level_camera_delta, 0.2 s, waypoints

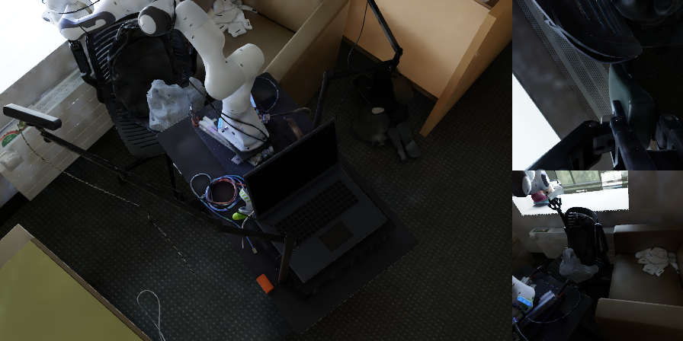R -782 1751 1482, -7 99 8, 38 11 -92, 23. Camera 1856, 1 90 45, 100 -1 0

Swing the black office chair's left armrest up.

R501502501500501500536
